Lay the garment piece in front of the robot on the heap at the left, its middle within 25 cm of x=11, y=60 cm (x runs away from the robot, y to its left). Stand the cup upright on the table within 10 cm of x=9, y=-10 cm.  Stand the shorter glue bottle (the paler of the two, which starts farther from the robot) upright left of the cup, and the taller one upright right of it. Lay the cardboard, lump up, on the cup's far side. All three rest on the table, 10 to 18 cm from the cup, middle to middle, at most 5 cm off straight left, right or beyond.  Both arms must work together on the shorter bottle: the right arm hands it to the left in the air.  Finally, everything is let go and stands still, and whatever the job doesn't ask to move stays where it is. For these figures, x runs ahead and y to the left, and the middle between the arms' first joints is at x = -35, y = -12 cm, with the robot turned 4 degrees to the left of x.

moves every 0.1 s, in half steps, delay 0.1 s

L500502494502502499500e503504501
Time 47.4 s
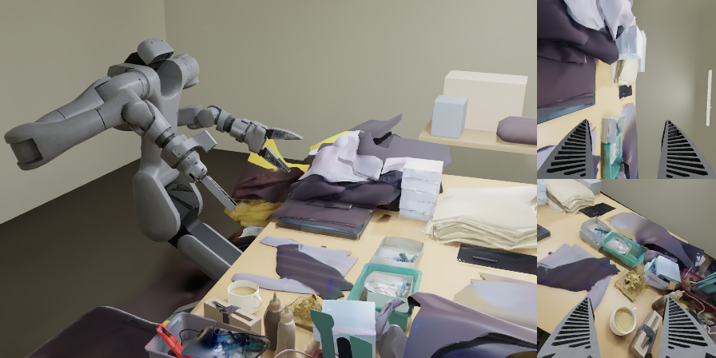C520 R477652614570568479504467406119e352613598 L524652734588533467531406487119e364623779

L501510474506508498500e510514505
L501520444512516498500e524532506
L501530416518524496500e536546510
L499540398523530494500e549558512
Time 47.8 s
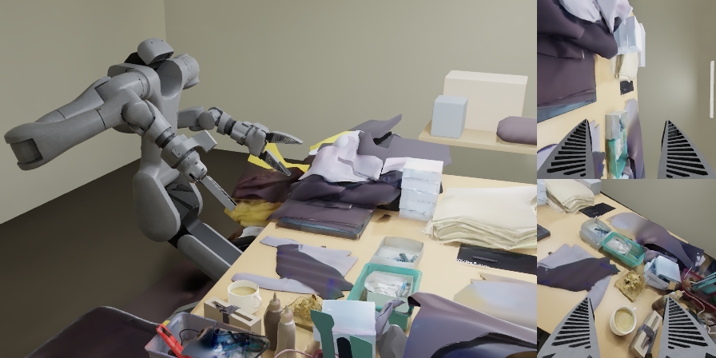C520 R477652614570568479504467406119e352613598 L524655725585535462528407477119e368628780

L497552386531536491500e561564514
L497560380539540490500e573570514
L497568382545540488500e585572512
L499572392550540484500e591568511
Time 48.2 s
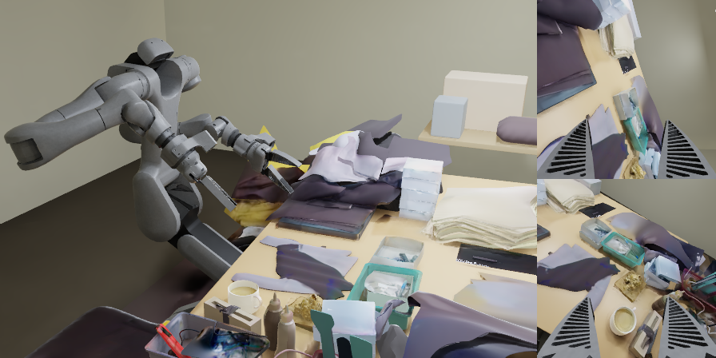C520 R477652614570568479504467406119e352613598 L523668702576542451512416447119e382640782

L502580408553540483500e598562511
L511582430556538479500e603556509
L523578453560534478500e605548507
L533570475562528477500e606540504
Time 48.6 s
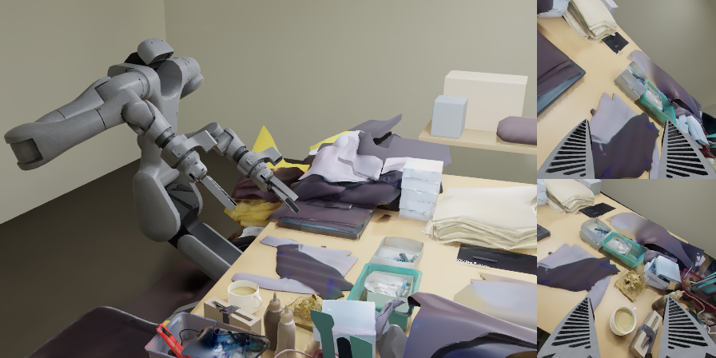C520 R477652614570568479504467406119e352613598 L524683688570551450488440421119e398650784

L545558496561524474500e601532502
L554544514555518476500e591522503
L554532521549514478500e581516500
L552518526542510480500e568510501
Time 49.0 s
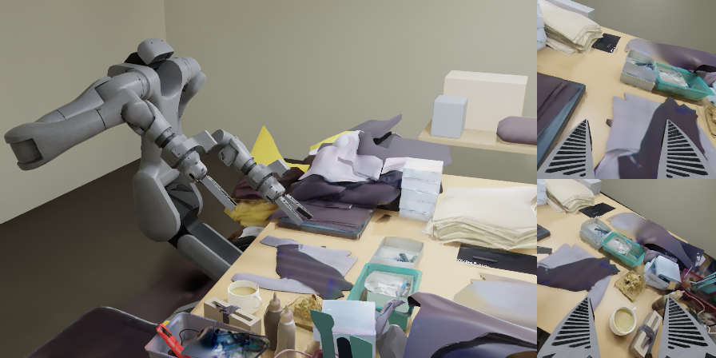C520 R477652614570568479504467406119e352613598 L532695687572558462468479407119e416656784

L542510523531506485500e549506501
L528504518518502491500e530502500
L512504509508502497500e513500500
L503502503
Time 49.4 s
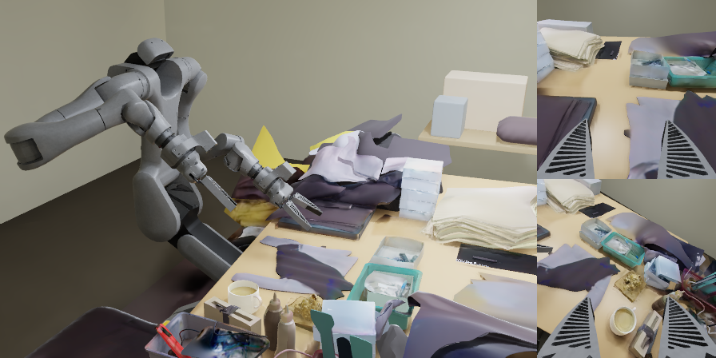C520 R477652614570568479504467406119e352613598 L539697691576557470464500407119e425657784

hold
hold
hold
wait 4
L513516495502500499460
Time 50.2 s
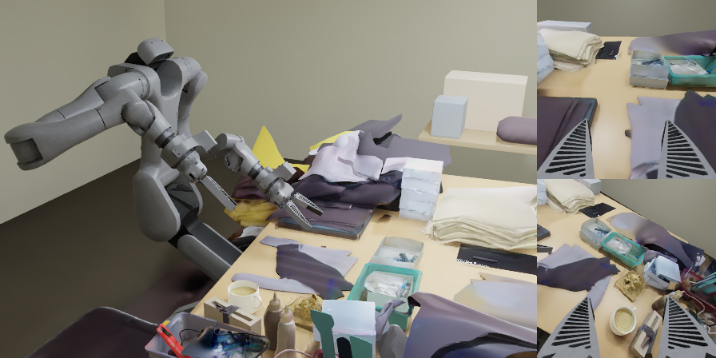C520 R477652614570568479504467406119e352613598 L539697691576557470463500407119e425658784

L524530491500500500460
L536538483497500499460
L544544480499500498473
L540546481499500498482
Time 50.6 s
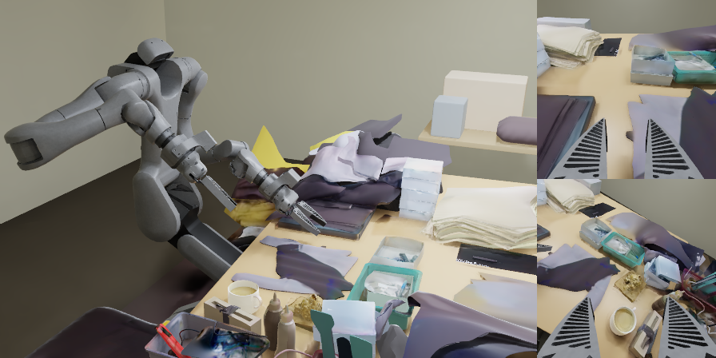C520 R477652614570568479504467406119e352613598 L545706690576558471463501407051e429658783

L536544483
L523536487
L514526491
L505518492
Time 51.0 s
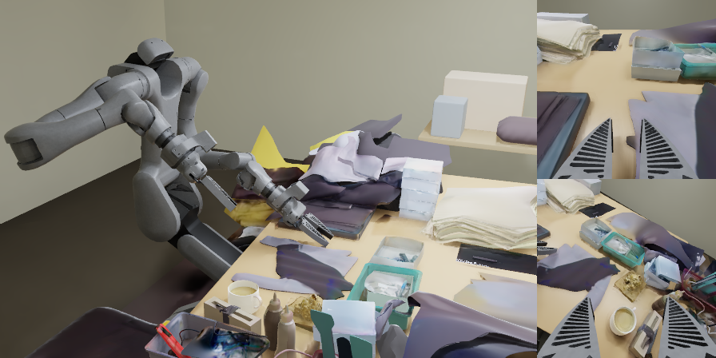C520 R477652614570568479504467406119e352613598 L550714688576558471464501407047e434659781

L504516492
L500510494500502500460
L497506497501502502460
L499506503501500502471
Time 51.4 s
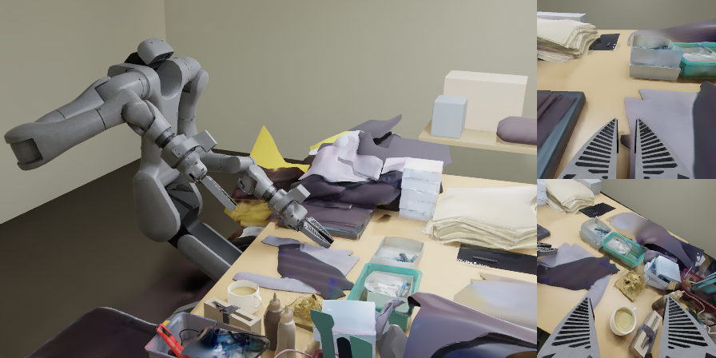C520 R477652614570568479504467406119e352613598 L552715687577556470463501407009e435659780

L490510497499500503491
L492506496499500503492
L492504496499500503492
L501458504497514499492
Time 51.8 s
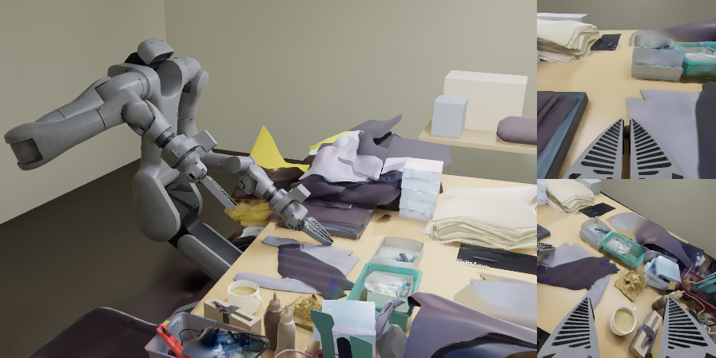C520 R477652614570568479504467406119e352613598 L552715687577557470463501407009e435658783

L510410511496528495492
L511430513499520492492
L499476503501508496492
L494498496
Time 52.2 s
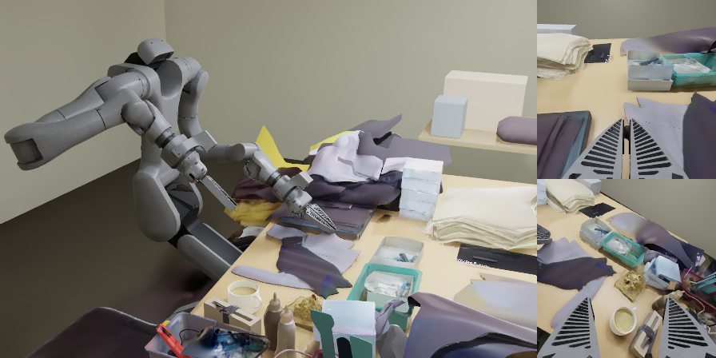C520 R477652614570568479504467406119e352613598 L553705689574555460452501412009e438655790

L498494494
L499496496
L499496496
L501496496
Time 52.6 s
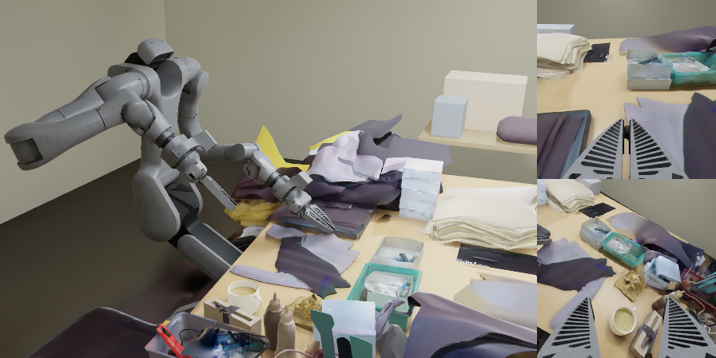C520 R477652614570568479504467406119e352613598 L553705689574555460452501412009e437655790

L501496496
hold
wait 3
L511460519
L523422540
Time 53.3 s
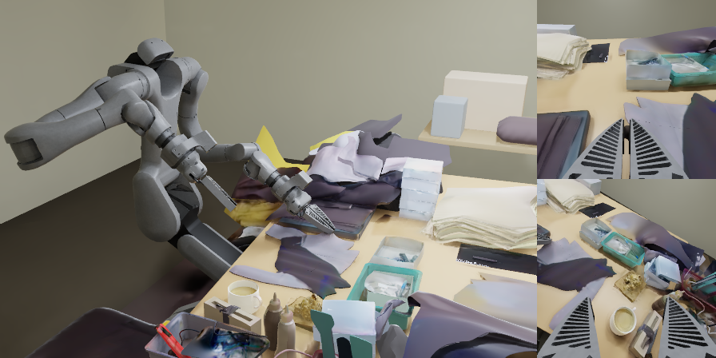C520 R477652614570568479504467406119e352613598 L553702689573554459452499413009e438655791

L531402557501498497492
L528400554
L529398556501500497492
L529398556
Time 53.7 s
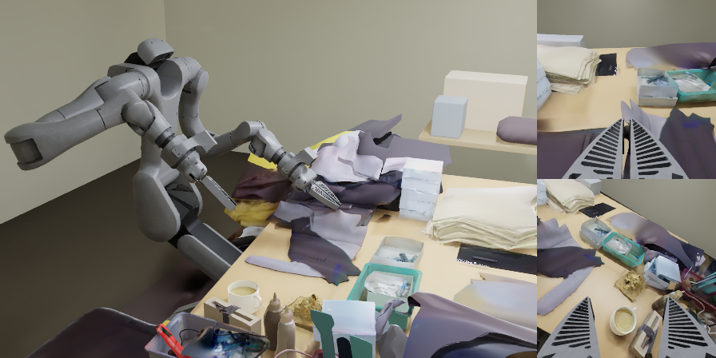C520 R477652614570568479504467406119e352613598 L559681701574553460452500412009e441653794

L531398555501502496492
L533398554e546482515
L534400558499498498492e560468529
L544400567503494497492
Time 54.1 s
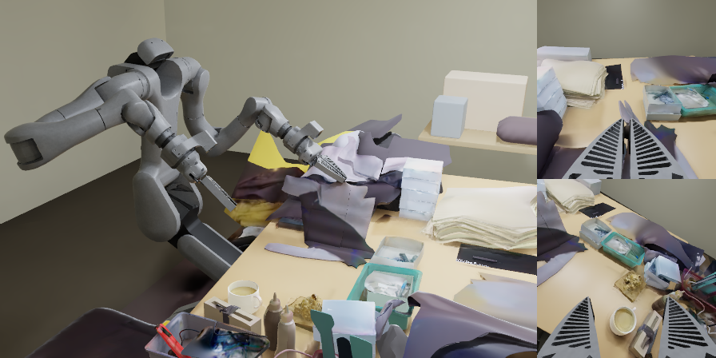C520 R477652614570568479504467406119e352613598 L564660711574552457451498413009e449648797

L550404573505492496492
L554404578505492496492e560424559
L555408582503490497492e550422556
L559408585502490495492
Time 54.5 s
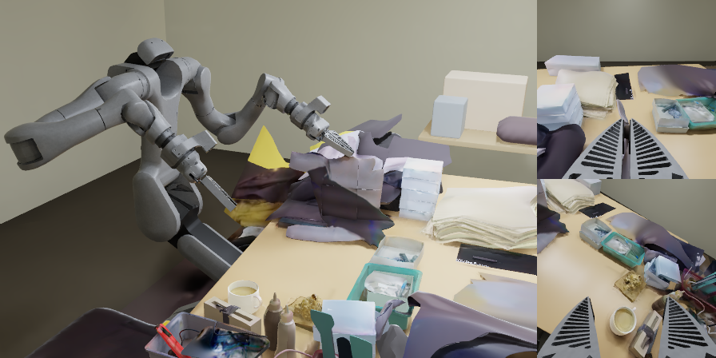C520 R477652614570568479504467406119e352613598 L573642723576551461455499411009e460636807

L553420581503490497492
L546434575503492497492e515424548
L543446572501490497492e501424549
L538458569501486497492
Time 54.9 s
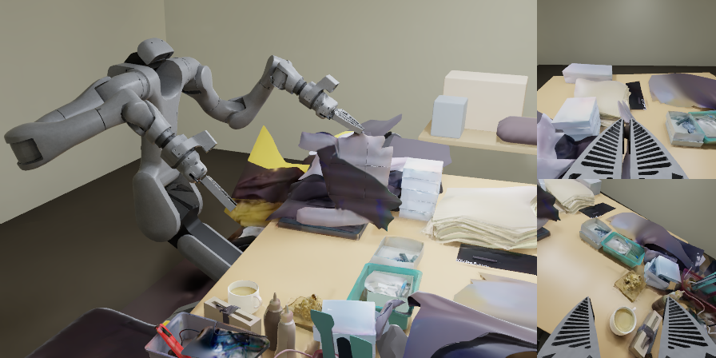C520 R477652614570568479504467406119e352613598 L582627737579550465459500409009e465623815

L535468566502486499492
L535468566502484499492e492442531
L536466570501484497492e486438533
L536474574501484497492
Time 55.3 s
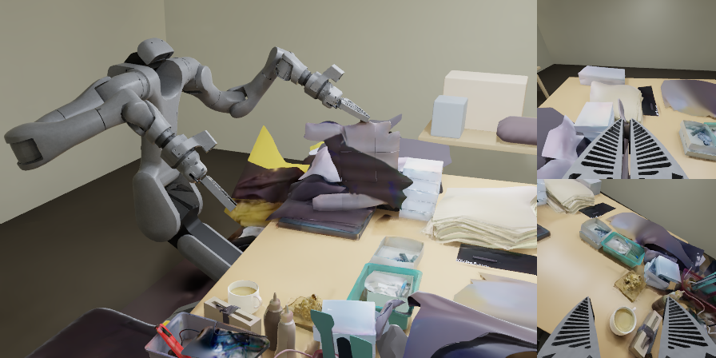C520 R477652614570568479504467406119e352613598 L587622747582549471467500406009e465615819

L534480571502486499492
L534480571502486499492e488454519
L536478574501484497492e482448521
L534486577501484497492
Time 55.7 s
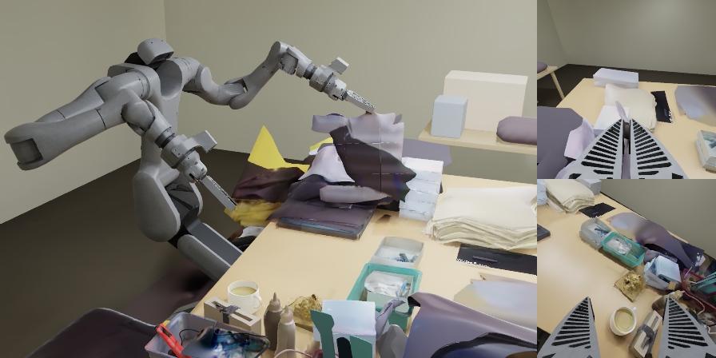C520 R477652614570568479504467406119e352613598 L595616761585548480477500403009e463606823

L531494574502484499492
L529494574500484500492e490476508
L531496578501486497492e486478509
L529504579501488497492
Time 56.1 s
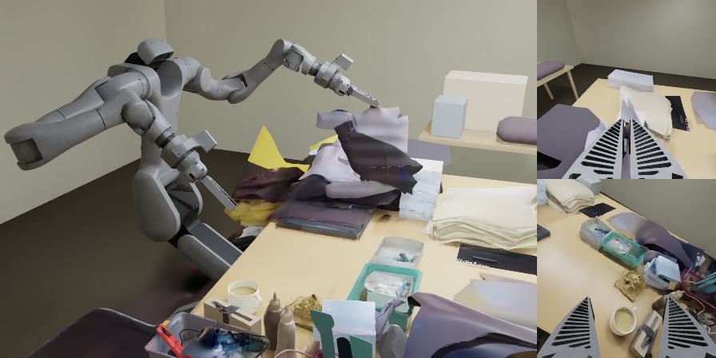C520 R477652614570568479504467406119e352613598 L600615773587547487486500401009e461602825

L523516575500492500492
L523516575
L519526574
L517532575e482488509
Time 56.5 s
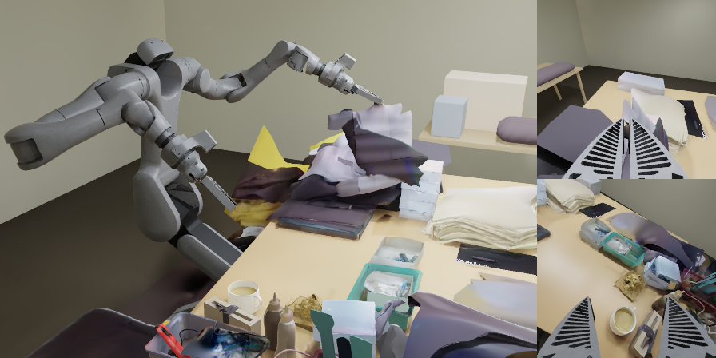C520 R477652614570568479504467406119e352613598 L606616789588546491489500401009e458601826

L514538574e482488509
L514540574
L513540572
L513538572
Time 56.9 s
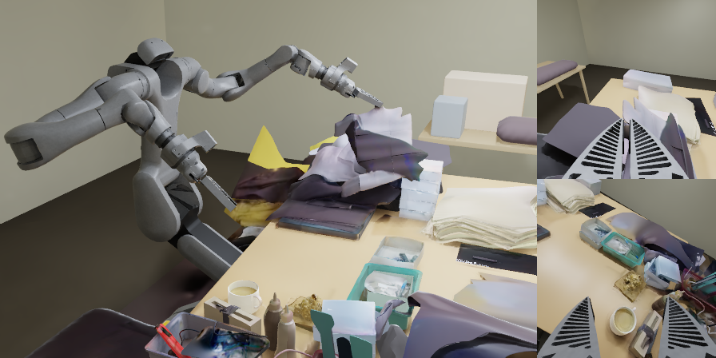C520 R477652614570568479504467406119e352613598 L609623800588546491489500401009e455600827

L513538572
L513538572
L513536572
L513536572
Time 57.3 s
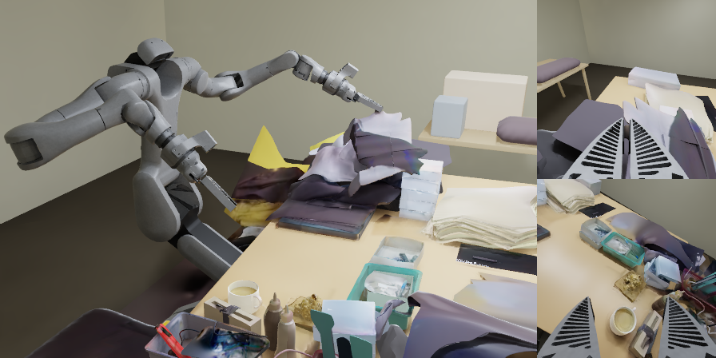C520 R477652614570568479504467406119e352613598 L612631815588546490489500401009e454599828

L513540570
L513540570
L515542569
L516540569e520504491
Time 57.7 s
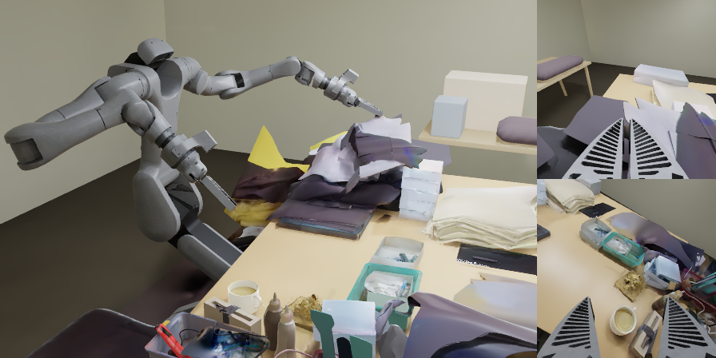C520 R477652614570568479504467406119e352613598 L615640827588547490489500401009e456598827

L516536567e524508489
L518532561
L519538563
L519534563
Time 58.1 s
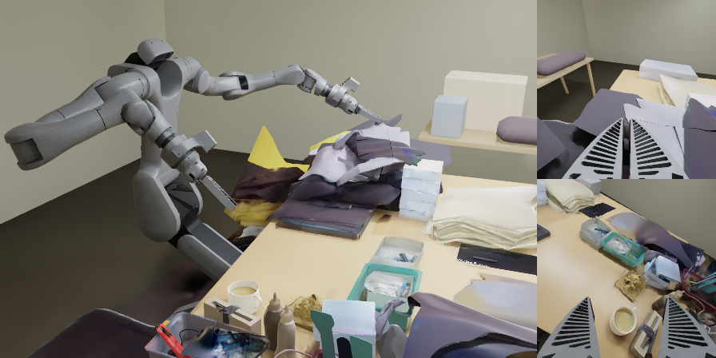C520 R477652614570568479504467406119e352613598 L617649836587548490489500401009e461598825

L518528561
L519524559
L520514548
L519508540
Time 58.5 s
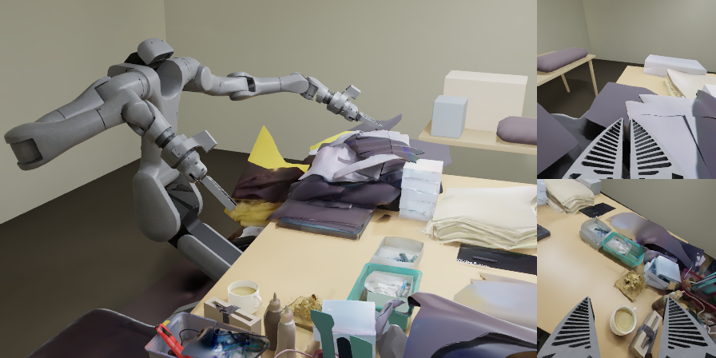C520 R477652614570568479504467406119e352613598 L620658848587548491489501401009e469598821

L512502521499498498534
L506496511499498498534
L501498504500500500526
L497504503501500502505
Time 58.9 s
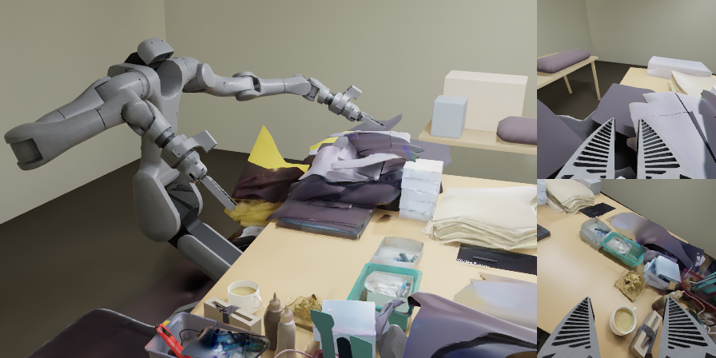C520 R477652614570568479504467406119e352613598 L622658850588547491490501401040e474598819

L497502503e496510501
L497504503e496510501
L497512497
L491458493498504494500
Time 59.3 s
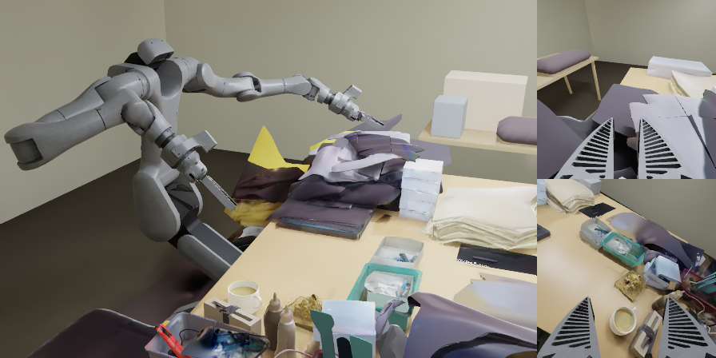C520 R477652614570568479504467406119e352613598 L622659850588547491489501401040e471598820

L486402490496506484500
L473400474501510485540
L462418461502510489540
L456434444502510489523
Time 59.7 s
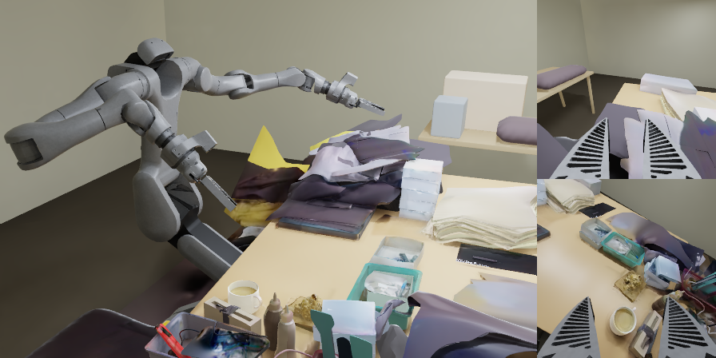C520 R477652614570568479504467406119e352613598 L619634844593534484484499401076e461598825

L453448434502510489505
L451458435501510491500
L454448438500508489500
L472470470500502494500e465536502
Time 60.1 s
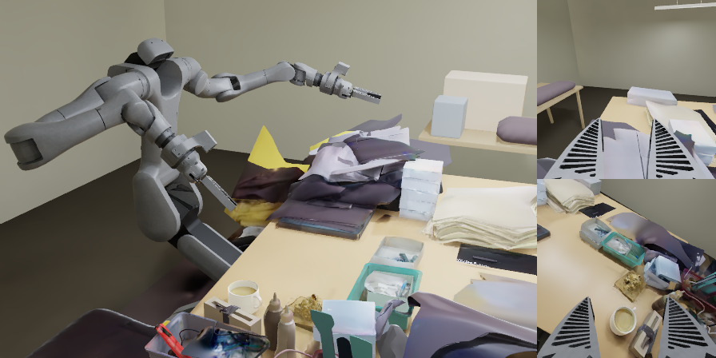C520 R477652614570568479504467406119e352613598 L611621828594525476476500403080e449602829

L487496500e487524498
L496494518
L497488516
L497490516
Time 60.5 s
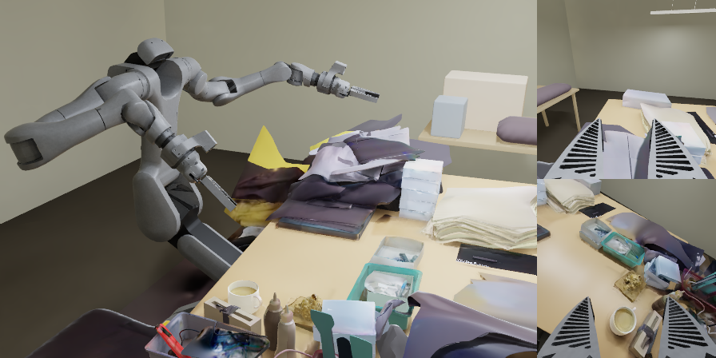C520 R477652614570568479504467406119e352613598 L610621826594525476475499403080e446606829

L498490518
L498494513
L498496507
L499498504
